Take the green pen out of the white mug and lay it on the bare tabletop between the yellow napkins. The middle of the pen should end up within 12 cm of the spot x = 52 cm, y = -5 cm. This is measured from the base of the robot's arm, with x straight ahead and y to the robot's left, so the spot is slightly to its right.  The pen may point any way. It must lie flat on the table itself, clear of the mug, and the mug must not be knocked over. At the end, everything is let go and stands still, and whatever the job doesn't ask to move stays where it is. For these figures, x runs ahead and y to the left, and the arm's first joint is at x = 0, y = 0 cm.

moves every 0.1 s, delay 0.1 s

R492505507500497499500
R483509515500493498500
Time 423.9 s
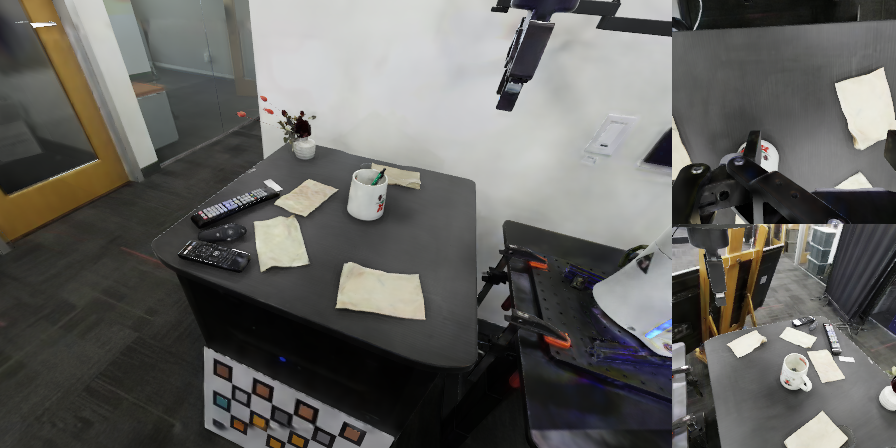C539 R564532360502600500461501408088e675448320

R468518528500487496500
R456523540500483495500
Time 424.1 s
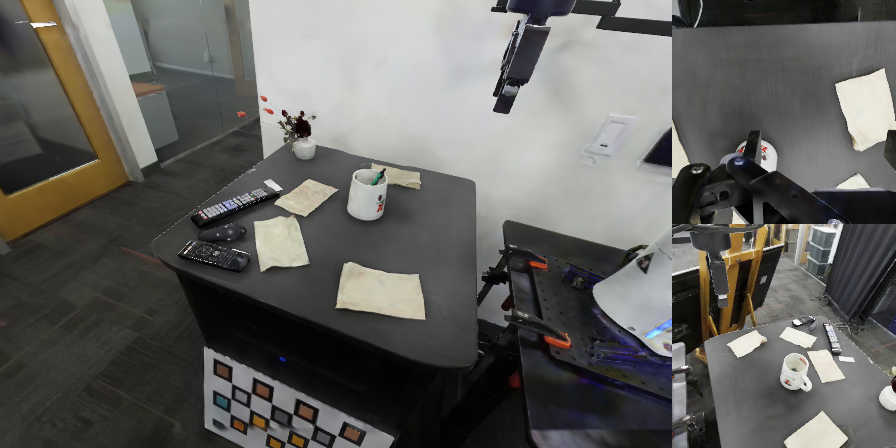C539 R562533361502600500464501407088e673447321

R446530547500480494460
R440534551500479493460
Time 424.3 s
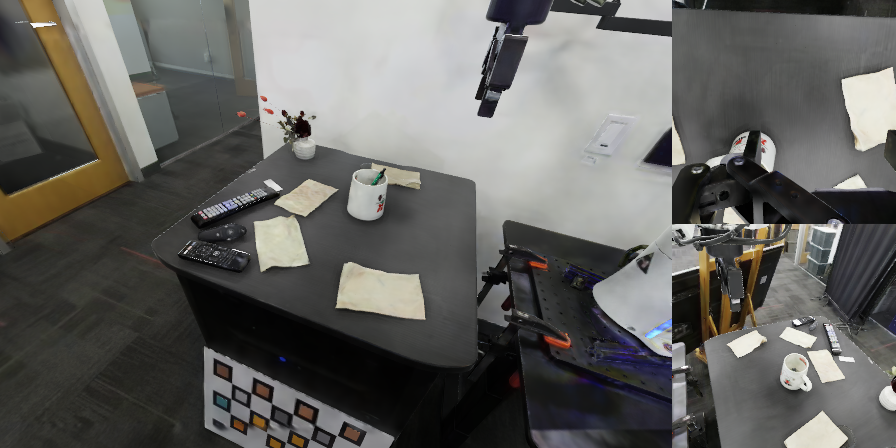C539 R557537366504600501472502404087e666445324

R437537551500478492460
R436539551500477492460
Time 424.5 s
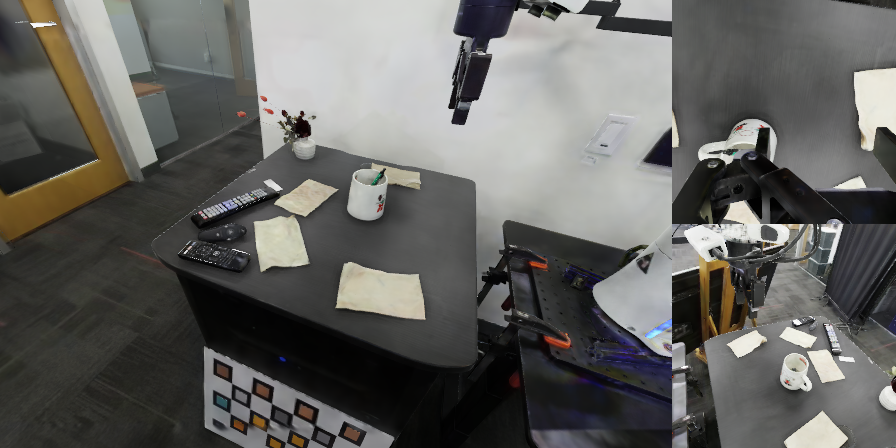C539 R550542373506600501481502402071e654444329

R437540550500476492462
R438542550501475492471
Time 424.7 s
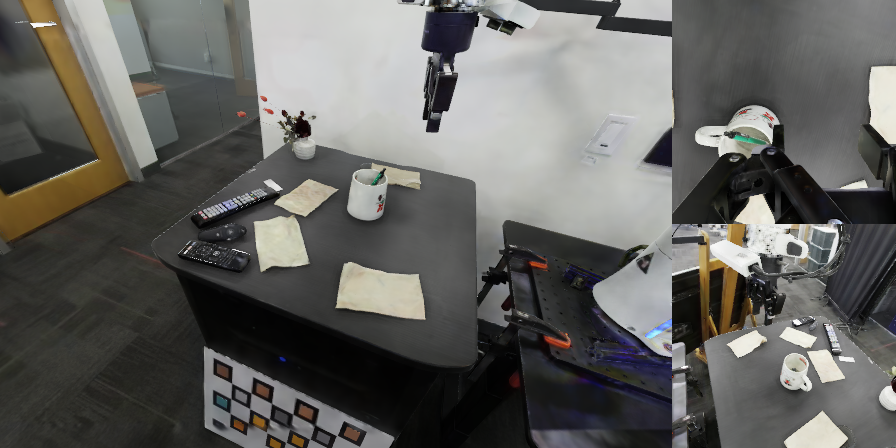C539 R542548379510600502493502400052e642444334

R441544549501474492481
R444545547501473492490
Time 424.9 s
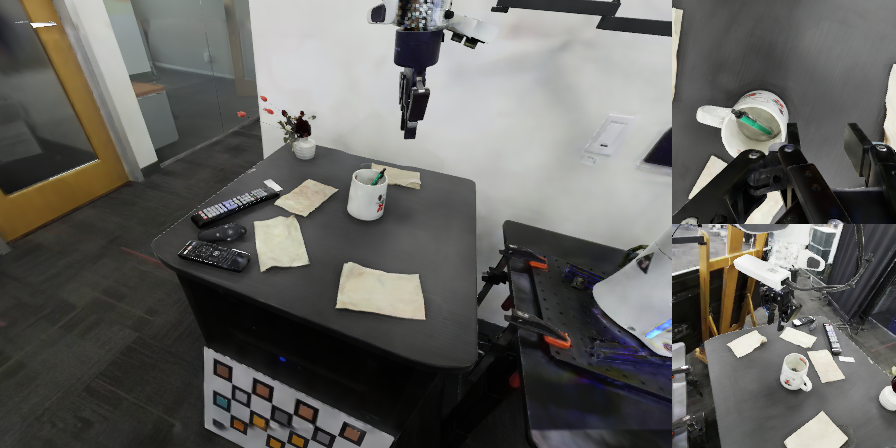C539 R534554385513599503505502400034e630447338

R452545543501472492500
R459544539501472492500
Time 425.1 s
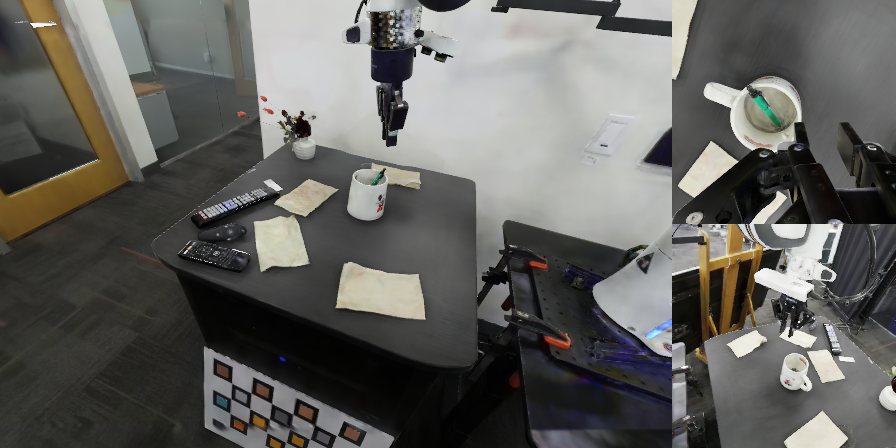C539 R528561391517598505518502402028e619451342

R472538531501475493500
R481532525501477494500
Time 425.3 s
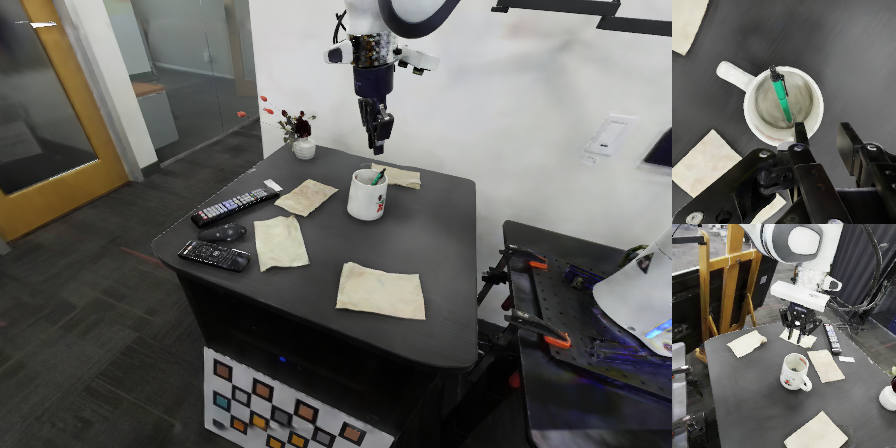C539 R523568395520598508531501405028e611456345

R487519517501484496500
R491507512501490498500
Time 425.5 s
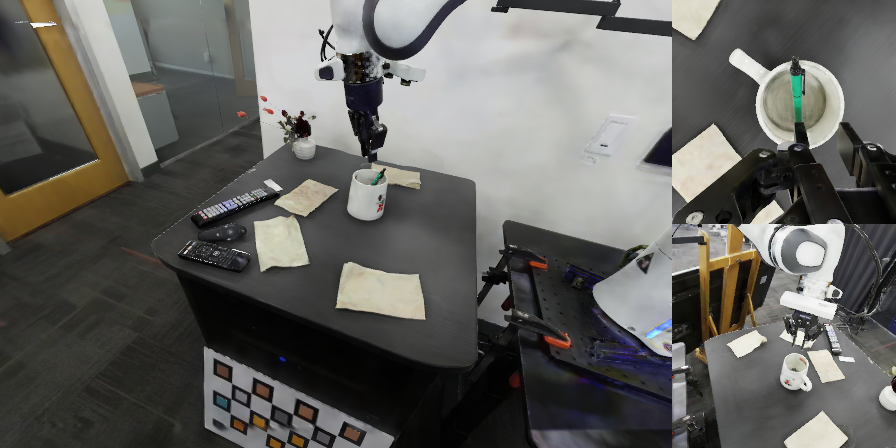C539 R521574398523597510541500409028e606459347

R492499508501495500500
R494495506501497501500
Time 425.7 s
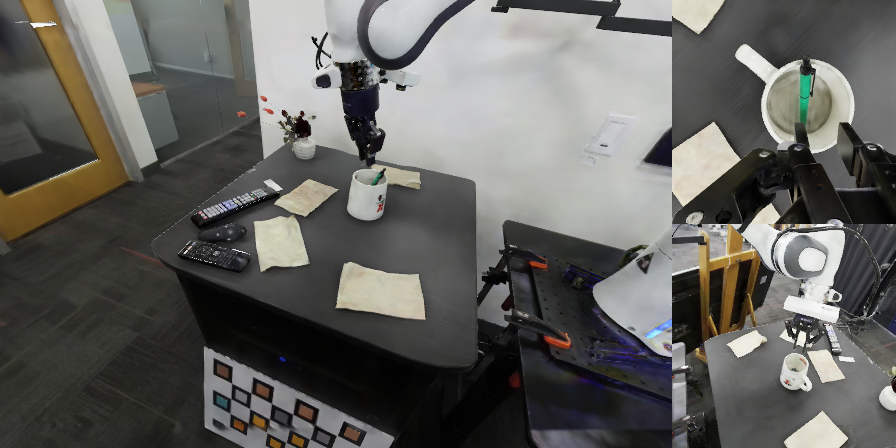C539 R520576399524597511545499411028e604460347

R495495506
R496496505
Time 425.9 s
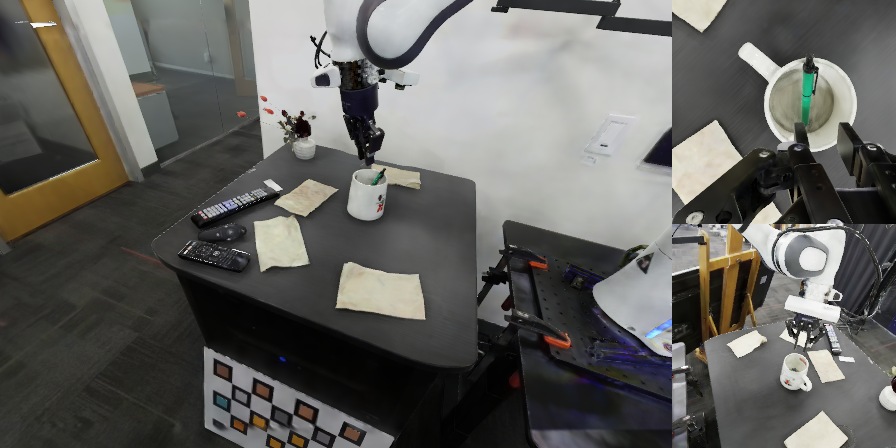C539 R520576399523597511545499411028e604460347

R497497504
R498499502
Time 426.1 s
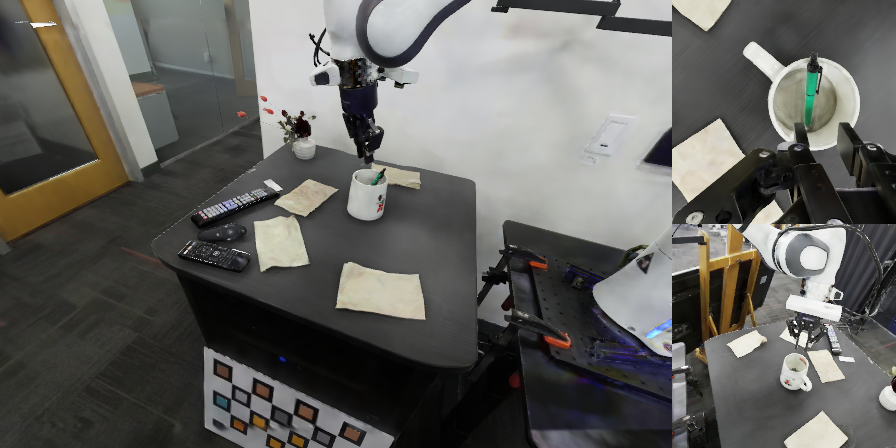C539 R519575400523597512546500411028e604460347

hold
hold
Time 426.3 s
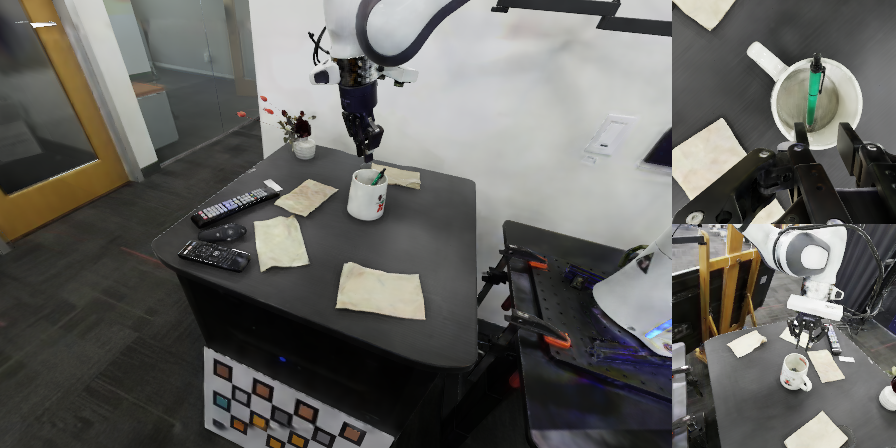C539 R519575400523597512547500412028e604460348

hold
R505509501500499500500
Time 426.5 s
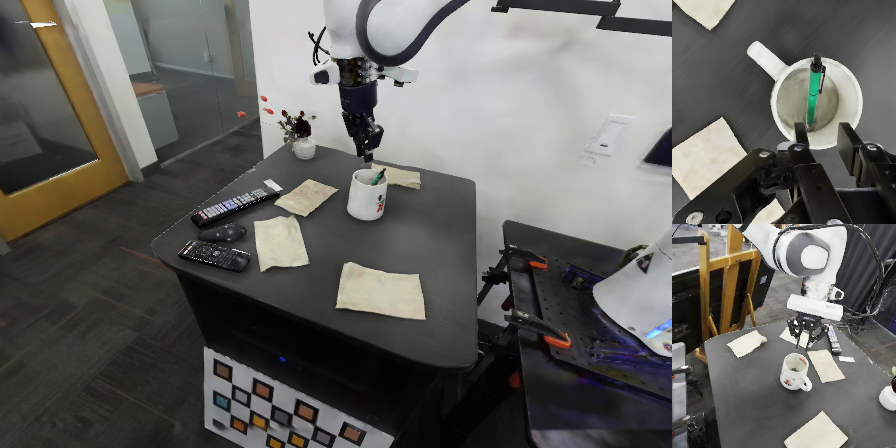C539 R519575400523597512547500412028e604460348

R511517502500498500500
R516526502500496500500
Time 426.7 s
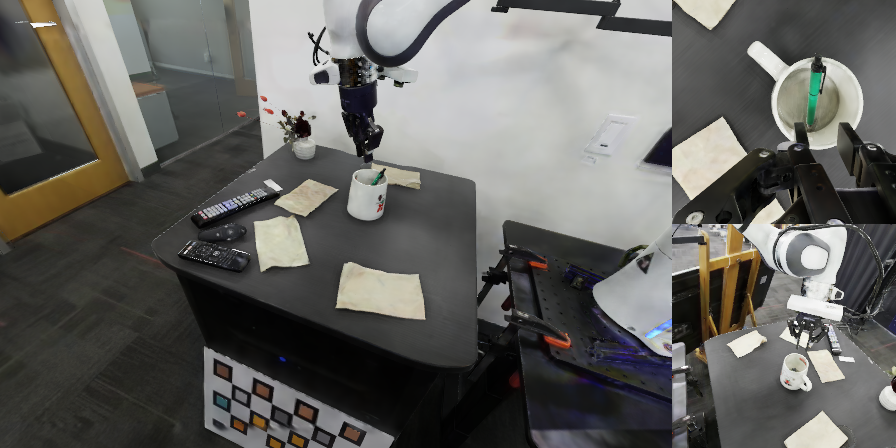C539 R519575401523597512547500412028e604461348

R521531501499495500500
R520532501499496500500
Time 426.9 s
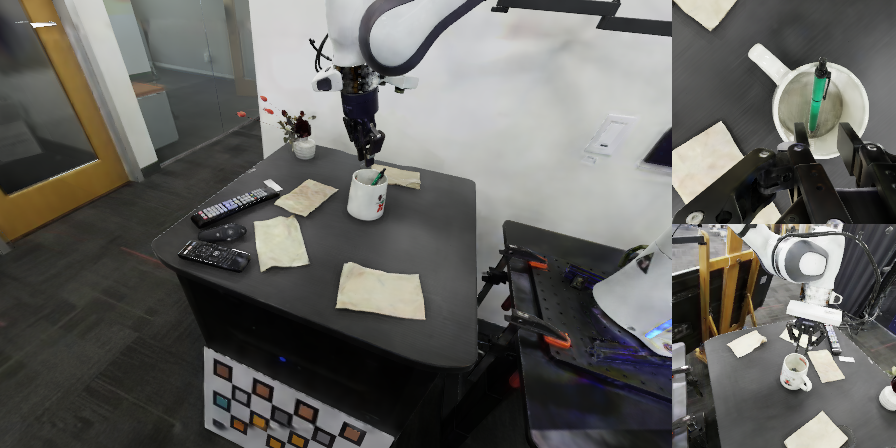C539 R521579401522597513549500413028e604461348

R517531501
R513528501
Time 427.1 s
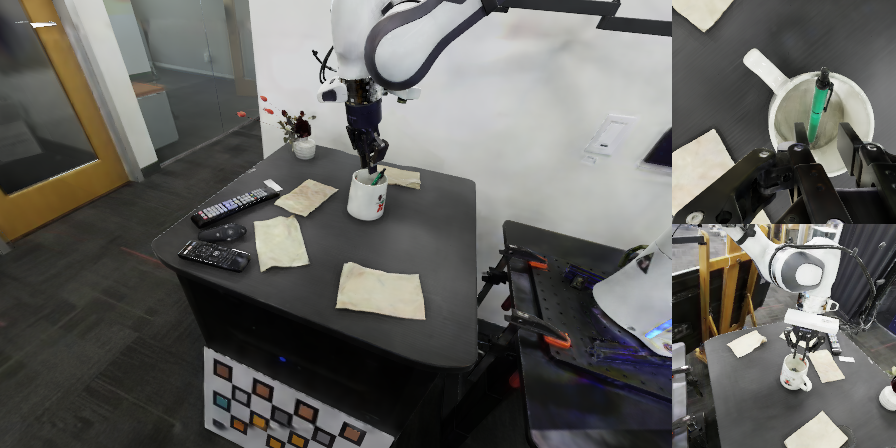C539 R523584402522597513551500414028e603461349

R511526500
R509523500
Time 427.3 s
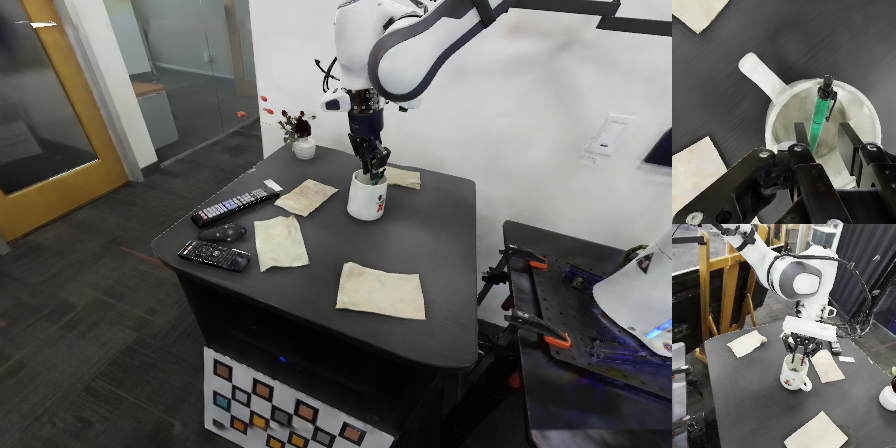C539 R525588402522597513551499414028e603462350

R509520501
R508516501
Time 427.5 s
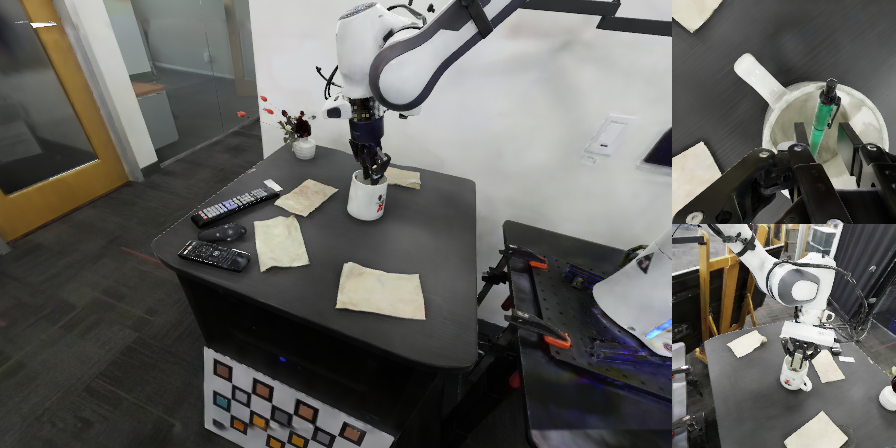C539 R525592403522597513552499414028e602463351

R507513501
R506508500
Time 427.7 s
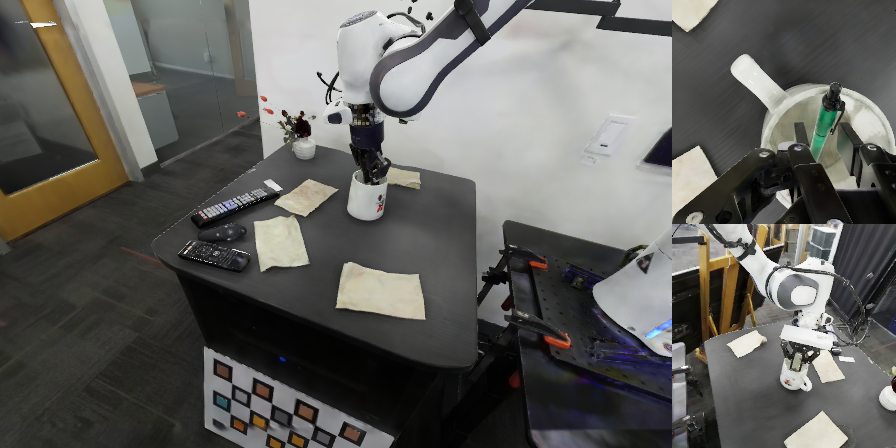C539 R526594403522597513552499415028e601464351

R505504500
R505502499
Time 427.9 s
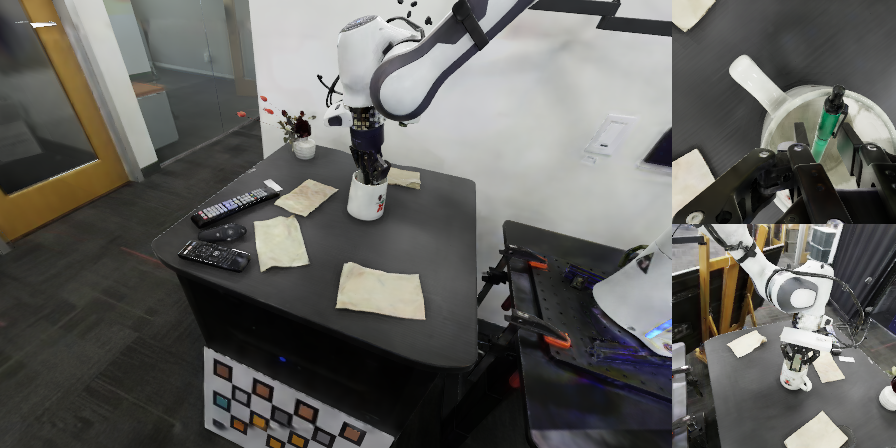C539 R526595403522597513552499415028e601464351

R505501500
R505501500501500500473
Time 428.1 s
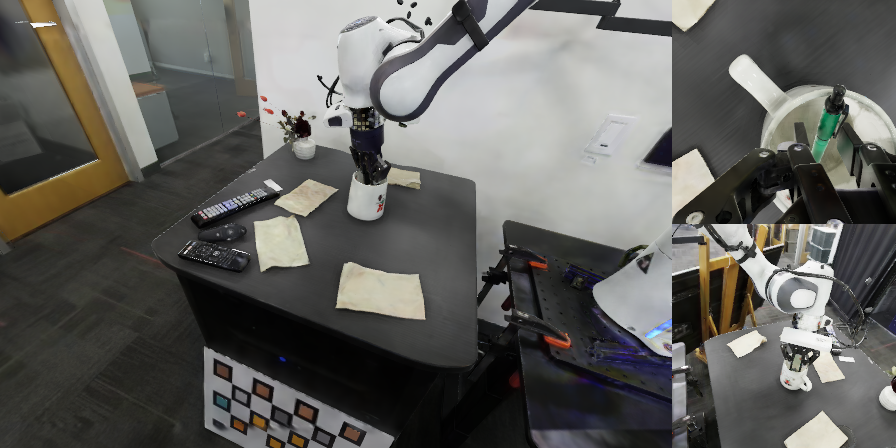C539 R526595403522597513552499415028e601464351

R505501499501500500473
R505500499501501500475
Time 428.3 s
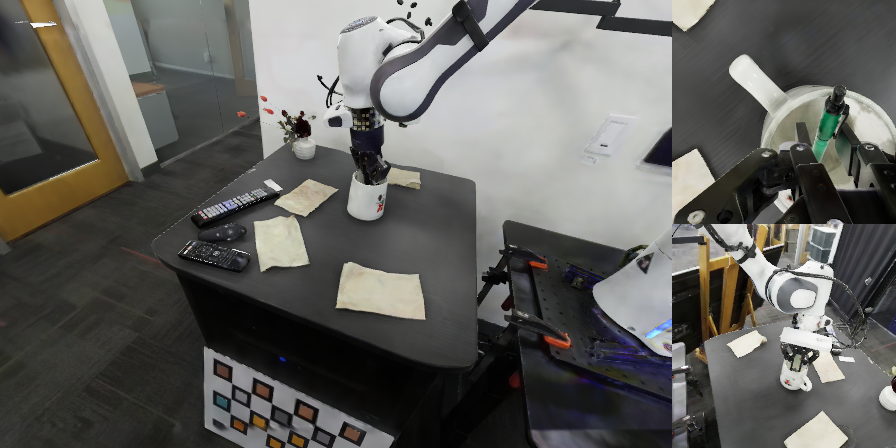C539 R526596403522597513552499415021e601464351

R504499499501501500485
R504499499501501500486
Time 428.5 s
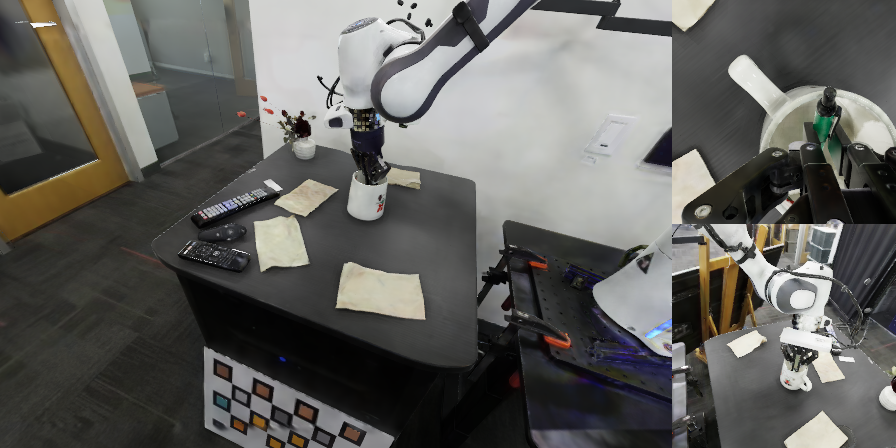C539 R526596403522597513552499415014e601464351

R504499499500501500486
R504499499500501499486
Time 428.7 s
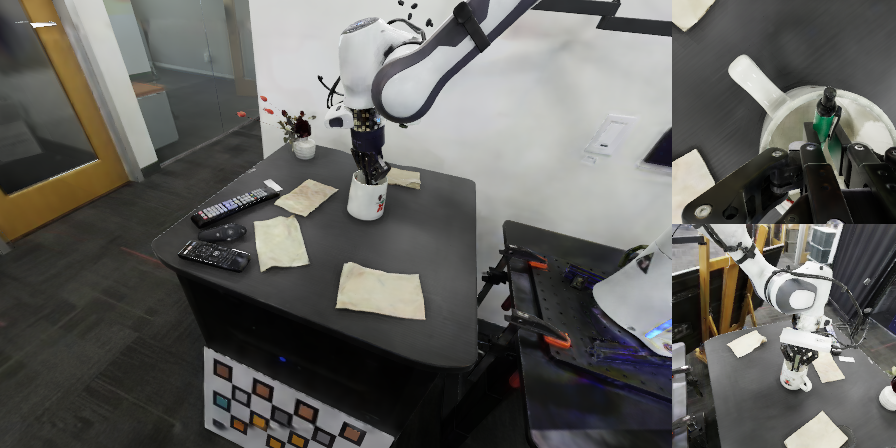C539 R526596403522597513552500415014e601464351

R503499499
R502500499
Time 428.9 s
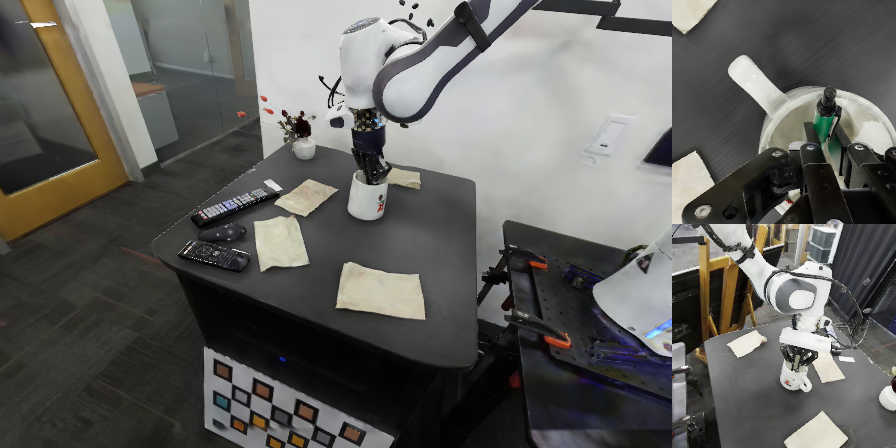C539 R527596403522597513552500415014e601464351

R501500499
hold
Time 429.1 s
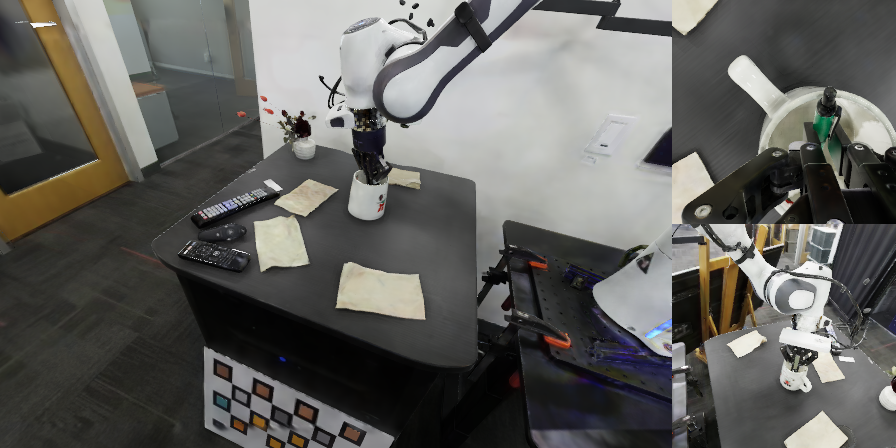C539 R527596403522597513552500415014e601464351

R502492499
R502484500
R505468501499501501490
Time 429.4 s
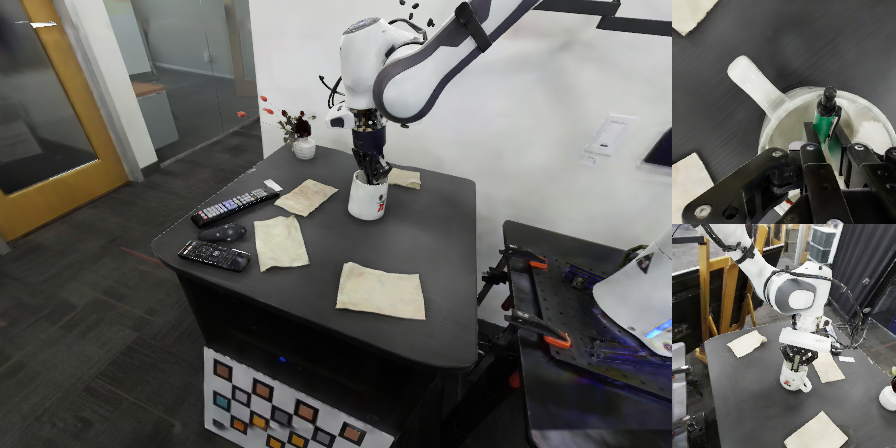C539 R527595403522597513552500415014e601464351

R506454502499500502490
R510439504496500507490
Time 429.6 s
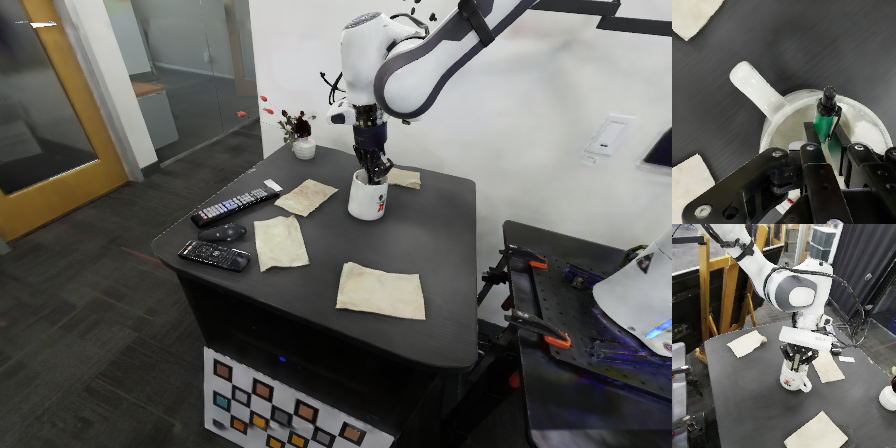C539 R528592404522597513551500414014e603462350

R513430505493499511490
R516434505490498514490
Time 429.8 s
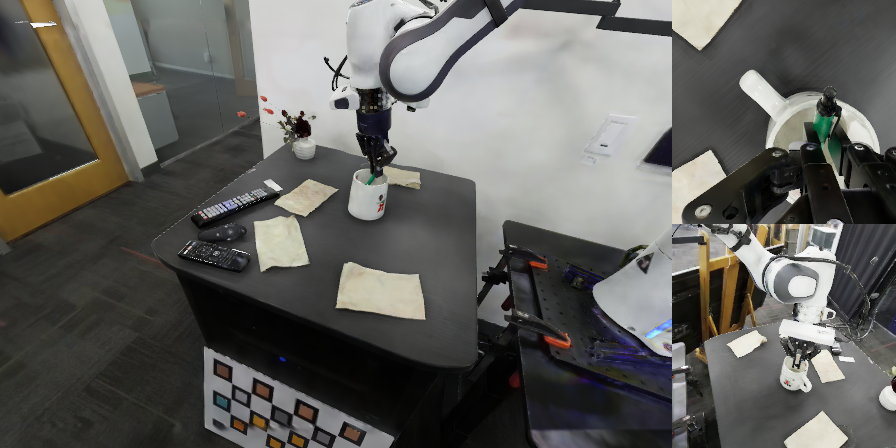C539 R528584405519597513550501414014e607459349

R517442505489498515490
R513462500491497511490
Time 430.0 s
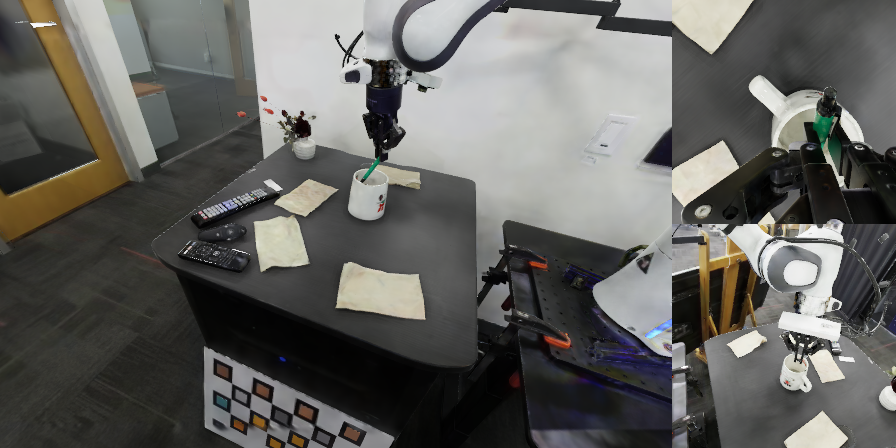C539 R530575407512599509550501413014e614454348

R507480497494497507490
R500492494496497504490
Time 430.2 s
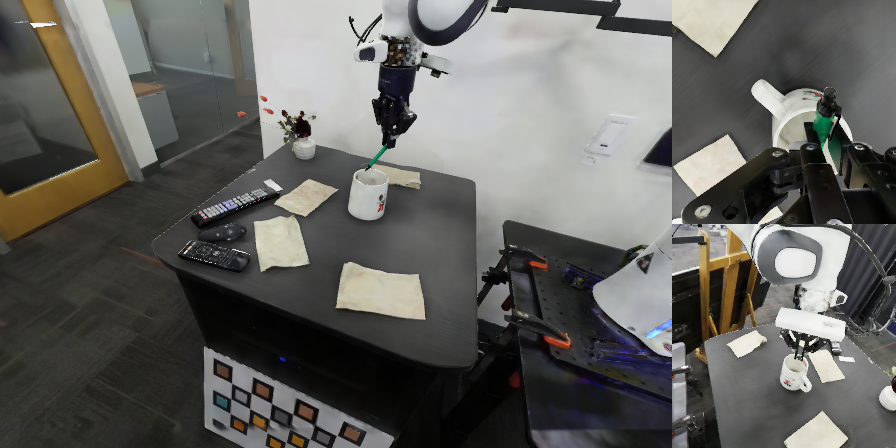C539 R533569408507600505549501413014e620452347

R495498494497497502490
R493499496498497502490
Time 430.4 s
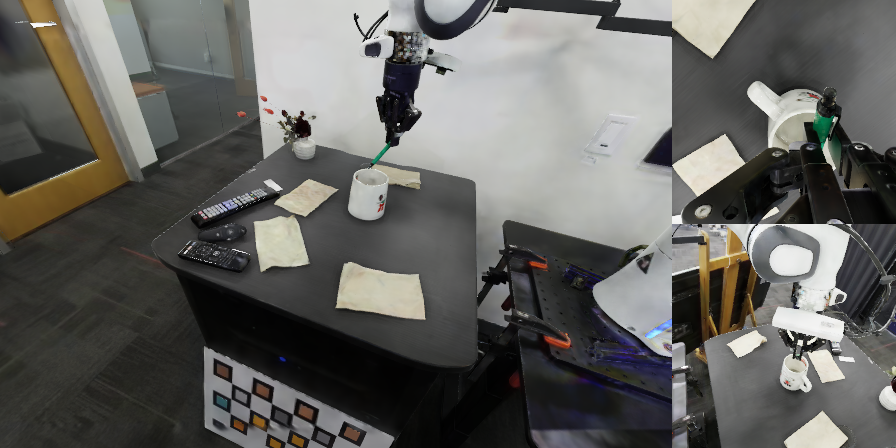C539 R535568407506600504549500413014e622451346

R492498498498497502490
R493497499499497502490
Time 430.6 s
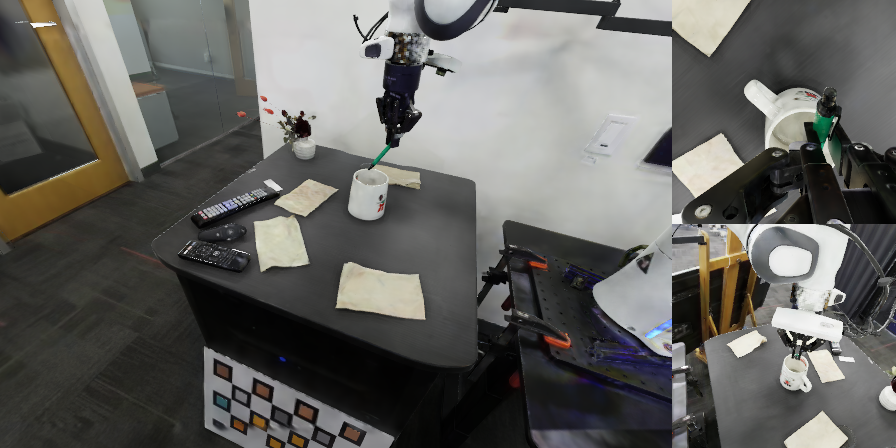C539 R534568406506600503550500413014e622451346

R495497502
R496497504
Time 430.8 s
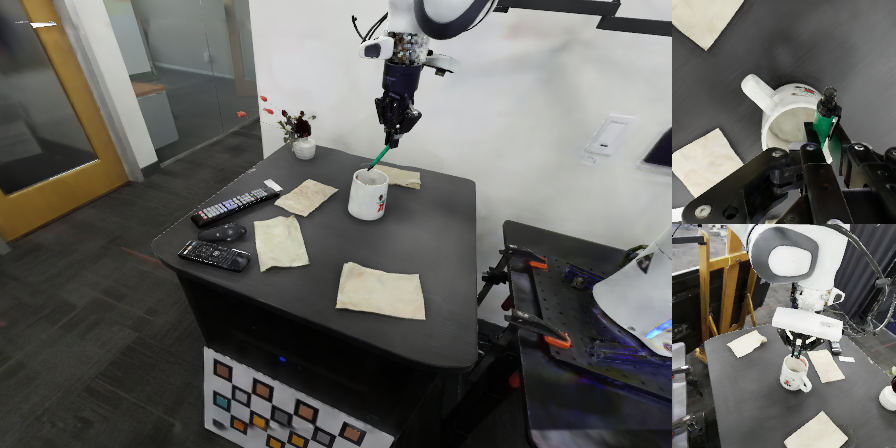C539 R534568405506600502551499414014e622451346

R497498504
R497499502
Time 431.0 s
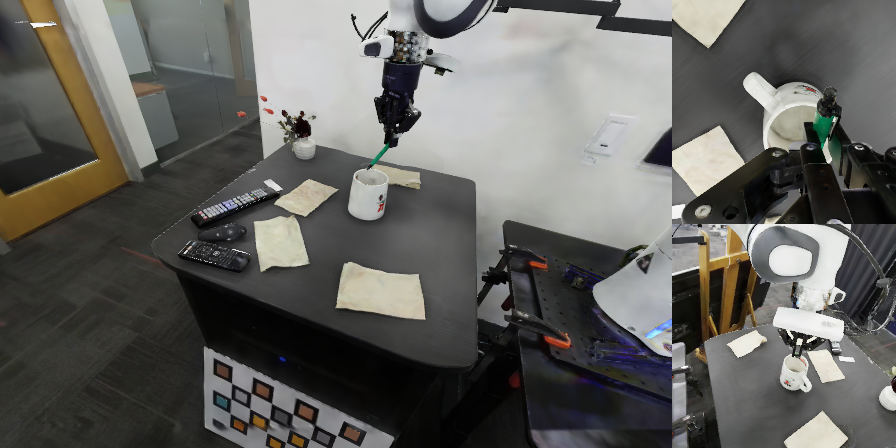C539 R533568406505600502552499414014e622451346

R498500501
hold
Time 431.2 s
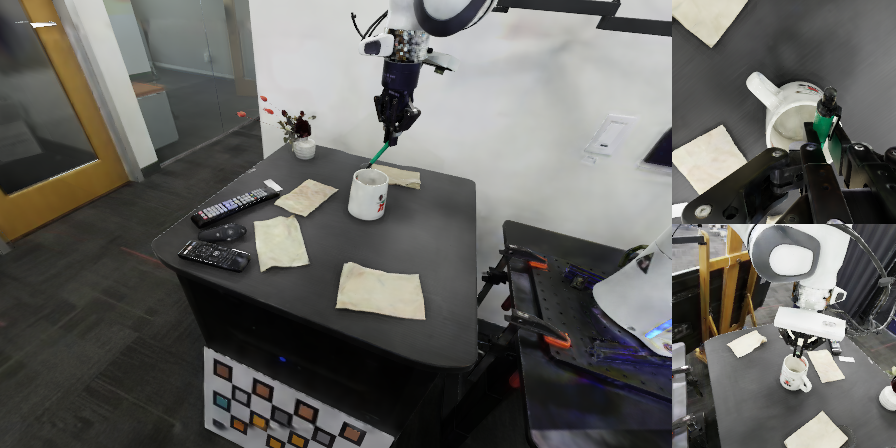C539 R533567406505600502552500415014e622451346

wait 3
R508498493498499503490
R516495486496497507490
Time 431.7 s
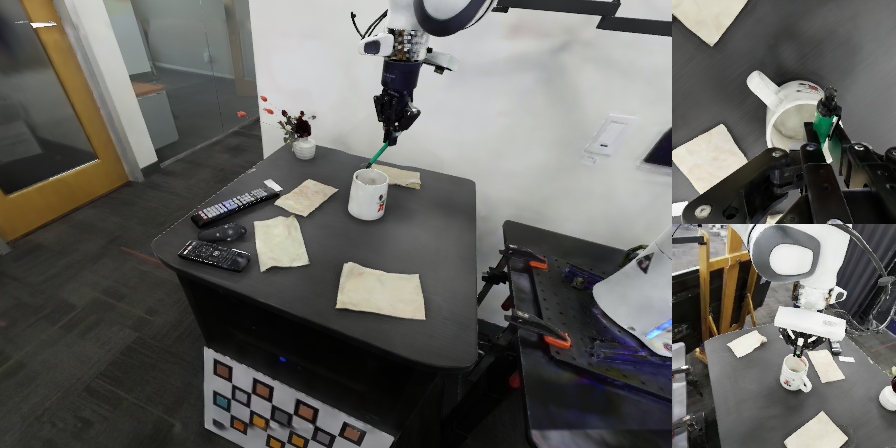C539 R533567406504600502552500415014e622451346

R528500478493495511490
R538504472492494513490
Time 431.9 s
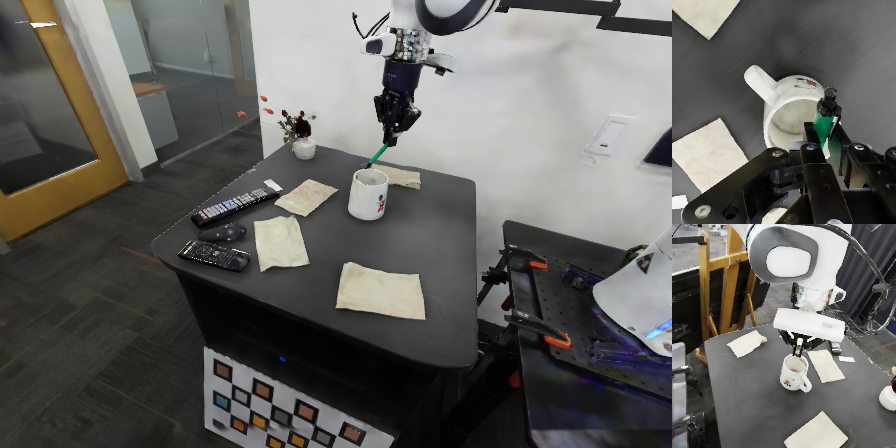C539 R533567405501600499553499415014e623450346

R540506472493495512490
R537516473493494513490
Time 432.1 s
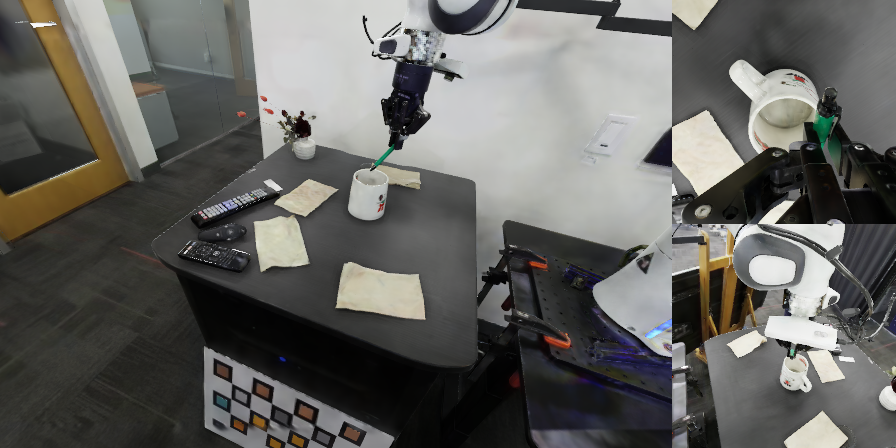C539 R537568402494600494556499417014e628448344

R533526474492494514490
R528529478493494512490
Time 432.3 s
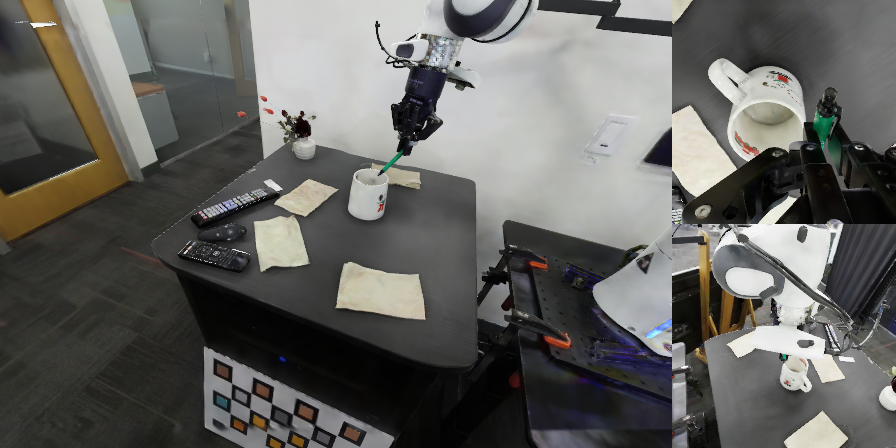C539 R541571398488599490558499418014e631447343

R525535483493494512490
R521538486492494512490
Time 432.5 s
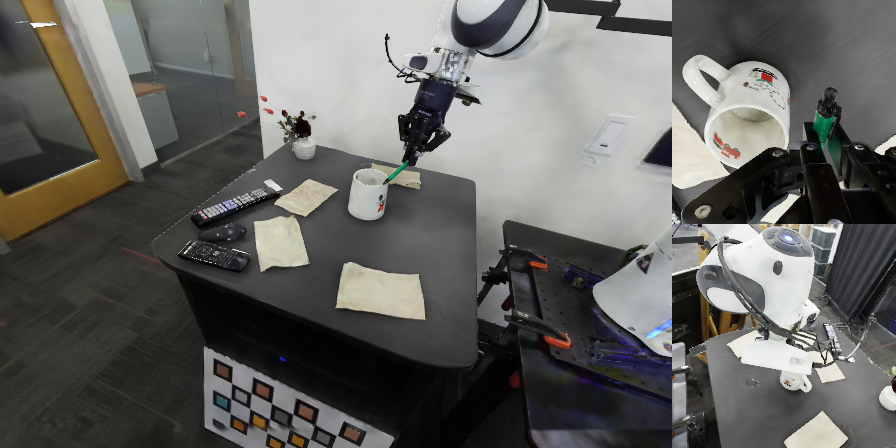C539 R544576395481597484560499420014e632447342

R515531491494495510490
R513536494493495509490
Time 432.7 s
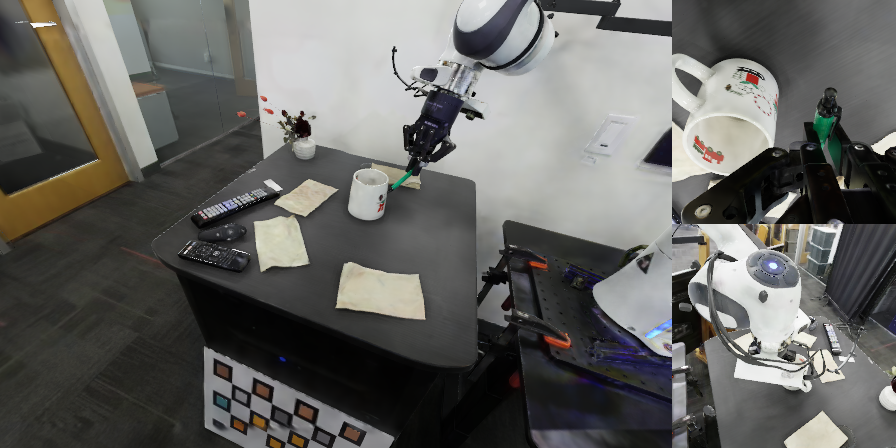C539 R547580393475595479562499422014e632447343

R510541496492494510490
R507536497493494508490
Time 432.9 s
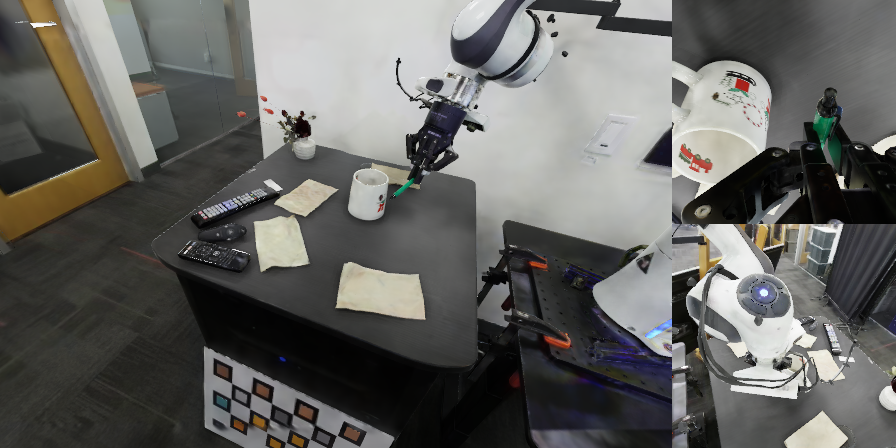C539 R548585392471592475564500423014e630448345

R507541498492494509490
R504543497490493510490
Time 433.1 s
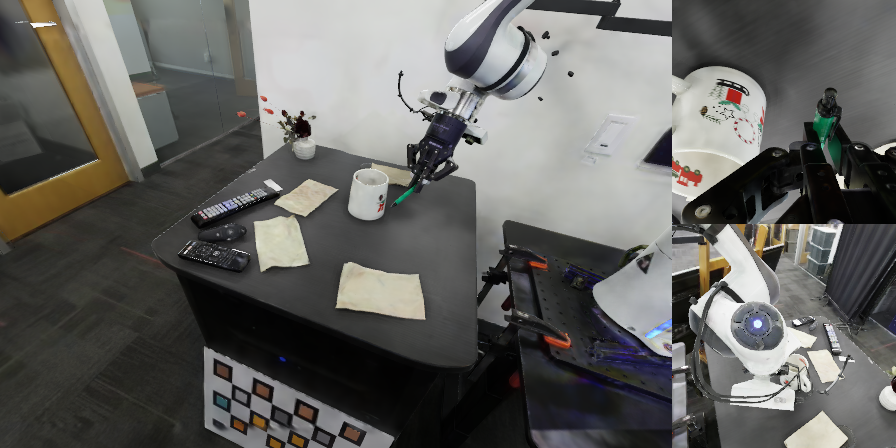C539 R550591392467590471566500425014e627450348

R501532497491494508490
R499532499492494507490
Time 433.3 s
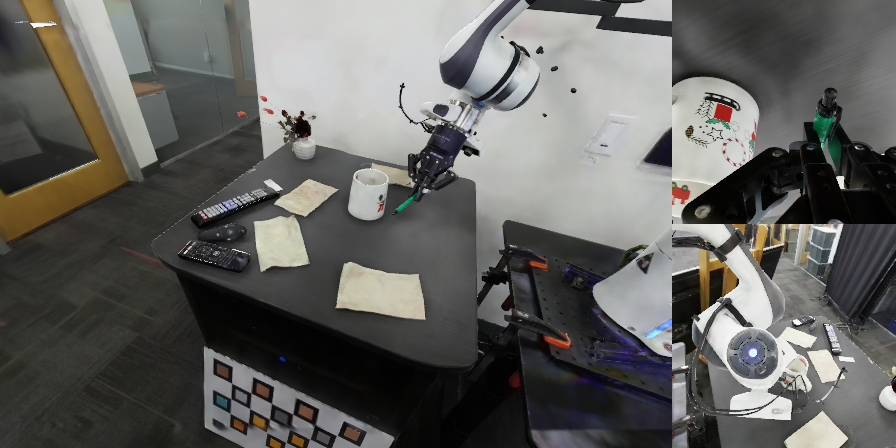C539 R551597391464587467568500427014e623452352

R496532499492494507490
R495531497494495506490
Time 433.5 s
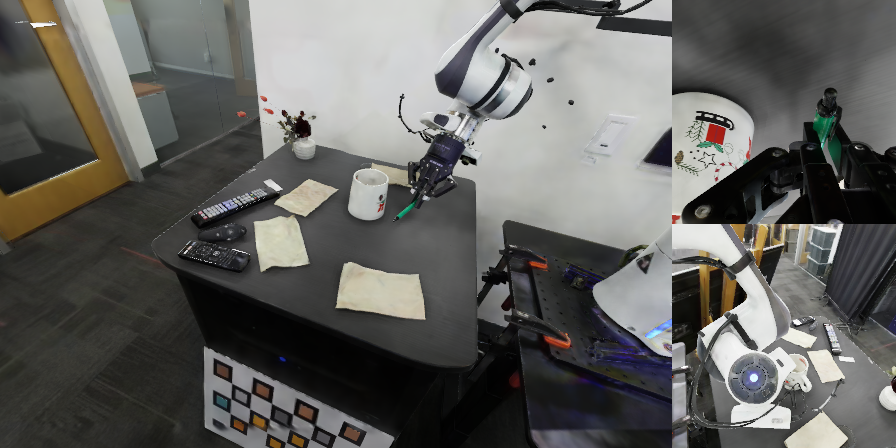C539 R552601391462585463570500428014e620454356

R495531498496496503490
R496525498497498502490
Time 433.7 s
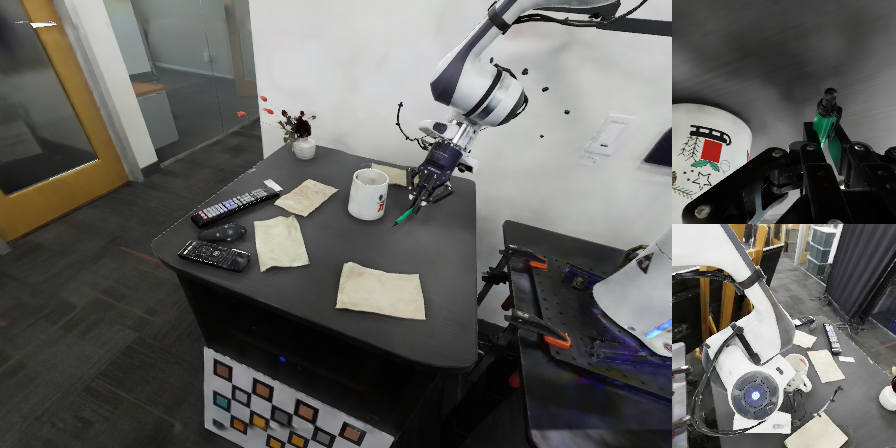C539 R552606391460583461571500429014e617457359

R495519497498498501490
R495511498
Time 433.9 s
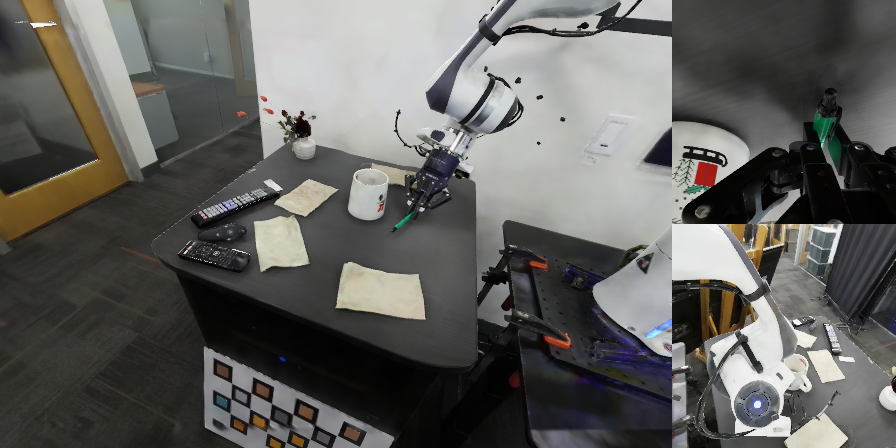C539 R552610391461582460572500430014e615459362

R496506499
R497502499499499501528
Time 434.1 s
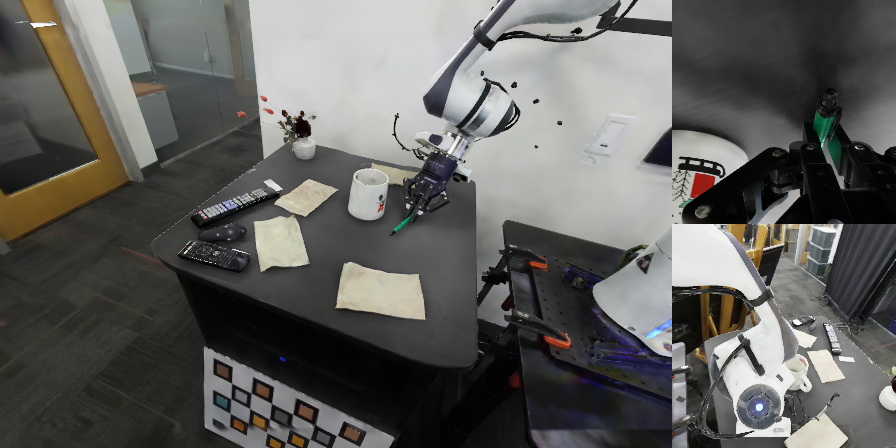C539 R551612391461582459572500431014e614461363

R498501499499500501528
R499501499499500501528
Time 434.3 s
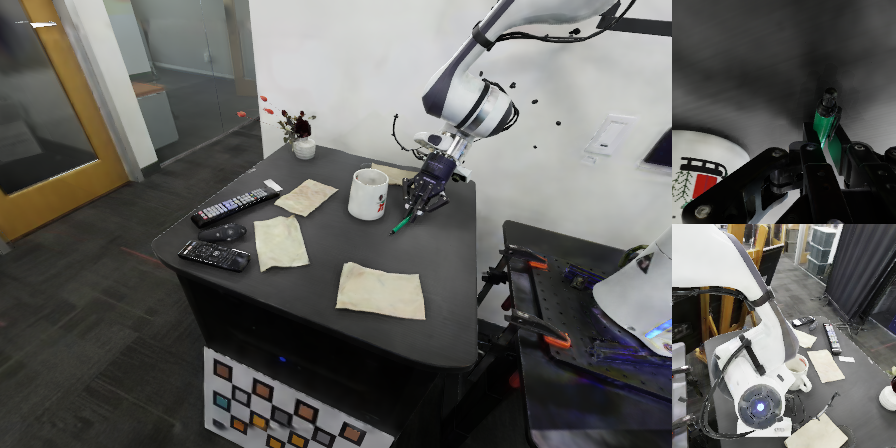C539 R551612391461582459572500431019e614461363

R499501498499500501519
R500501498499499501510
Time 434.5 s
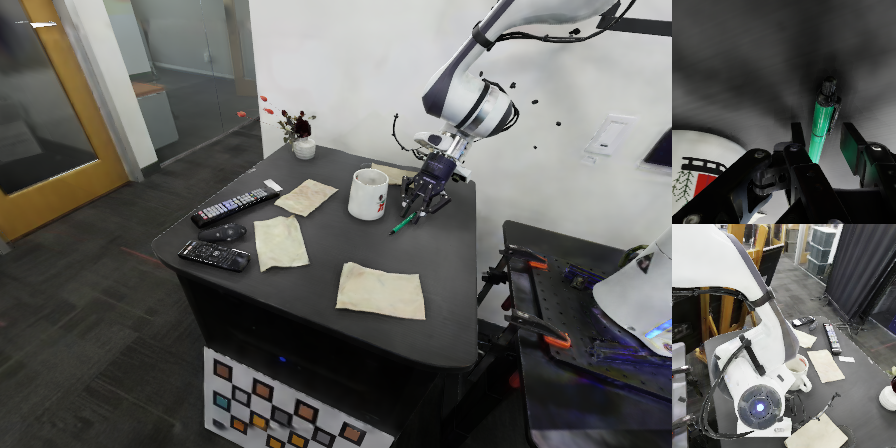C539 R551612391460582459572500430037e614461363

hold
hold
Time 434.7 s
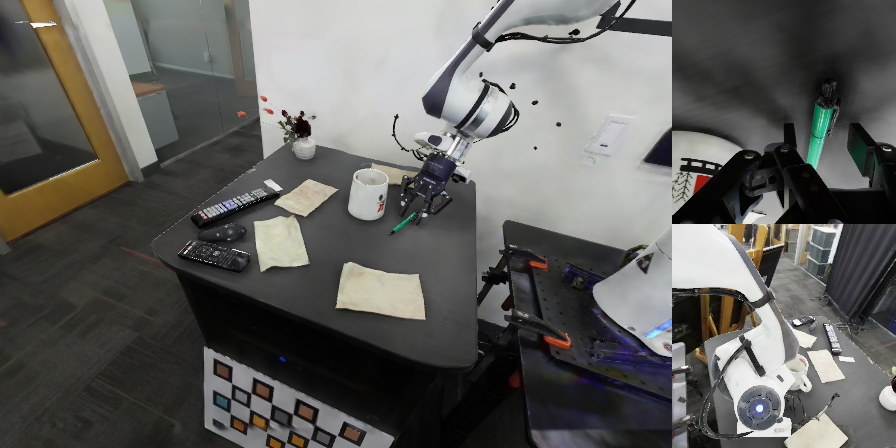C539 R551612391460582459572500431043e613461363

hold
hold
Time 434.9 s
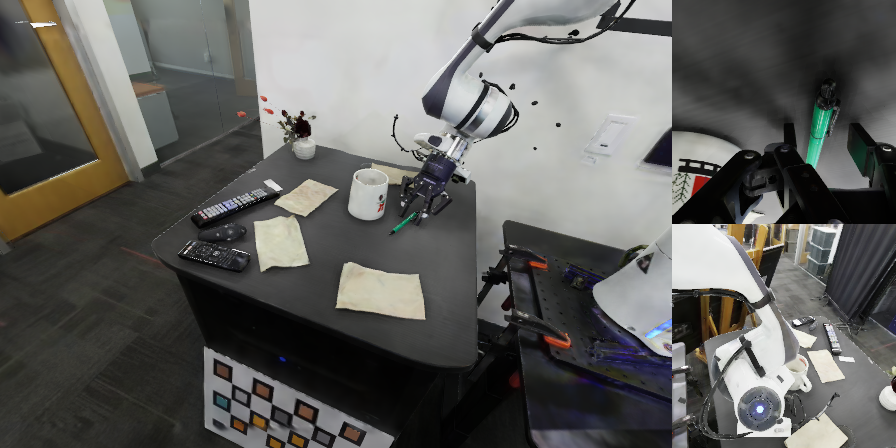C539 R551612391460582458572500431043e613461363

hold
hold
